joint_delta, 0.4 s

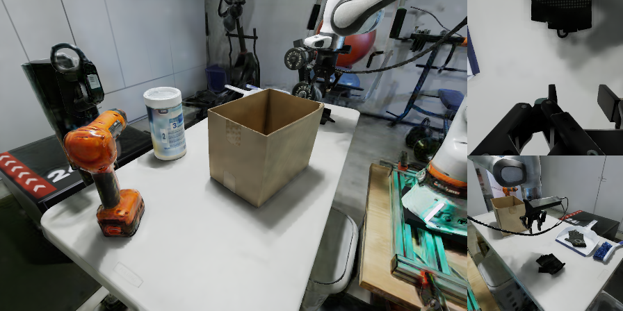R joints -5 -11 -19 -135 -3 126 -105, 437 -196 153, 0 -1 -100, -99 11 0, 48. Camera 298 749 439, 39 -73 -56, -87 -49 3

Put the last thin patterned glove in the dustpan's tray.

R482572457531526533409499
